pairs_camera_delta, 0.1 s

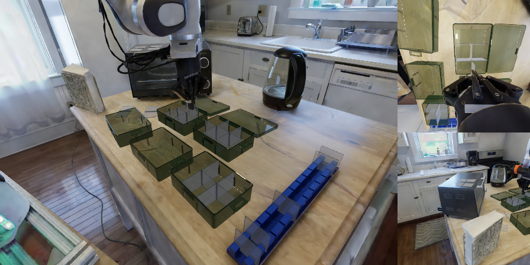R -24 -89 680, 6 83 55, 73 -41 54, 2. Camera 384, -4 -84 -54

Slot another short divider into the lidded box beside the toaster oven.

position x=+0 y=+2 z=+1 grip=-2
